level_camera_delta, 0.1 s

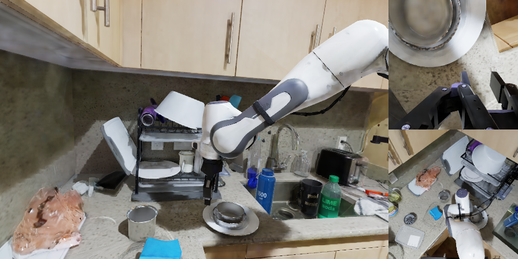R 74 363 667, 0 100 10, -22 10 -97, 32. Camera 494, 1 17 98, 100 -6 0

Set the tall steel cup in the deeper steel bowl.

R473492488496505499501
